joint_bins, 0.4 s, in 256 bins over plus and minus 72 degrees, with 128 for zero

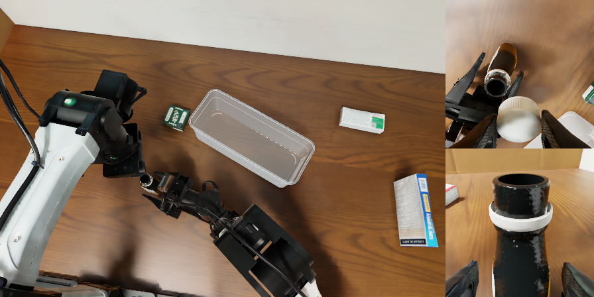R joints 52 140 55 79 -22 -3, 284 209 50, 28 95 -12, 96 -28 -1, 56. L joints -5 96 85 -78 1 -108, 307 226 176, 2 0 -100, 97 23 2, 29. Camera 156 13 777, 33 4 -94, 13 -99 1

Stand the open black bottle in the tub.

128 112 127 98 130 123 160 144 162 178 112 129 144 0
